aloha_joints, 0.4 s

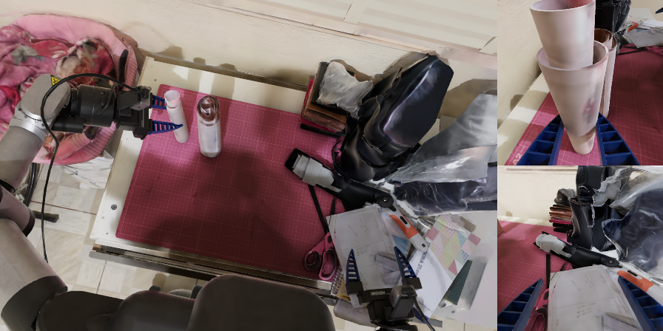R joints 57 -18 -24 -134 62 -36 2, 241 -325 116, 93 24 -28, 25 -97 2, 102. L joints -48 66 -47 -60 -31 -67 9, 473 207 127, 23 -88 -42, -97 -25 0, 37. Camera 145 29 980, 28 -2 -96, 19 -98 8
[-0.843, 1.160, -0.821, -1.056, -0.548, -1.168, 0.149, 0.36, 0.999, -0.309, -0.420, -2.336, 1.081, -0.622, 0.028, 1.00]

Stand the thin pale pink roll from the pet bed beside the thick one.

[-0.845, 1.162, -0.823, -1.061, -0.552, -1.165, 0.146, 0.65, 0.999, -0.309, -0.420, -2.336, 1.081, -0.622, 0.028, 1.00]
